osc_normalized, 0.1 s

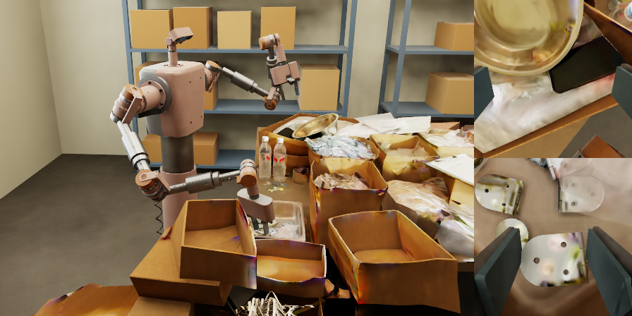R 543 -372 62, 10 26 -96, 93 -37 0, 41. L 458 391 420, 28 2 -96, -67 -72 -21, 78. Camera 944 -1737 868, -32 88 -34, 94 34 0

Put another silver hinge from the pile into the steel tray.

[0.000, 0.001, -0.048, 0.000, 0.000, 0.000, 1.00, 0.000, 0.000, 0.000, 0.000, 0.000, 0.000, -1.00]
